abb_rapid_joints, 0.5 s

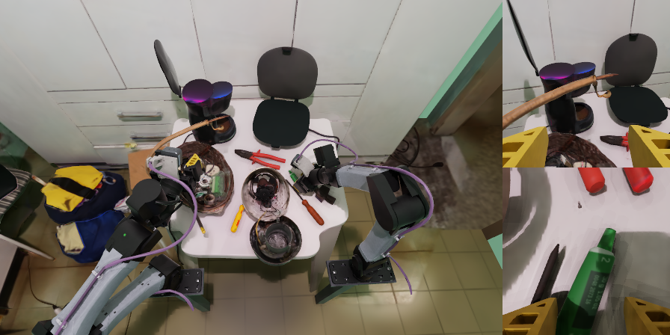R joints 16 97 45 -7 -19 -29, 341 -158 25, 38 44 -81, 76 -65 0, 42. L joints -36 34 46 -15 -21 -2, 246 206 357, 97 -25 -6, -25 -97 1, 51. Camera -178 38 957, 53 -1 -85, -5 -100 -2
T_ROB_R: MoveAbsJ [15.6,97.4,45.4,-7.1,-19.0,-28.6], vmax, fine, tool0;
T_ROB_R: g_MoveTo 42.2;
T_ROB_L: MoveAbsJ [-35.8,34.5,45.7,-14.8,-21.2,-1.6], vmax, fine, tool0;
T_ROB_L: g_MoveTo 50.6;

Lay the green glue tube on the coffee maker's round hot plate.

T_ROB_R: MoveAbsJ [16.4,100.6,45.2,-5.7,-18.5,-27.1], vmax, fine, tool0;
T_ROB_R: g_MoveTo 37.5;
T_ROB_L: MoveAbsJ [-35.8,34.5,45.7,-14.8,-21.1,-1.6], vmax, fine, tool0;
T_ROB_L: g_MoveTo 50.4;
